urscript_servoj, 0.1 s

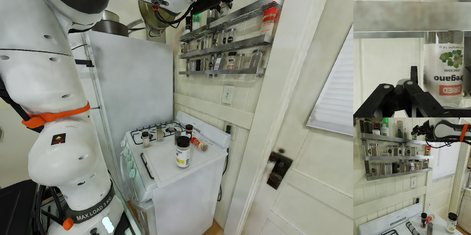R joints -6 -1 5 -80 -8 155 8, 723 -11 830, 97 -7 -23, 7 100 1, 54. Camera 17 -368 500, 66 66 -36, 71 -70 1
servoj([-0.1124, -0.0134, 0.0951, -1.3988, -0.1346, 2.7126, 0.1404])
rq_move(97)

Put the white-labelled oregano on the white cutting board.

servoj([-0.1126, -0.0193, 0.0955, -1.4072, -0.1347, 2.7137, 0.1404])
rq_move(108)
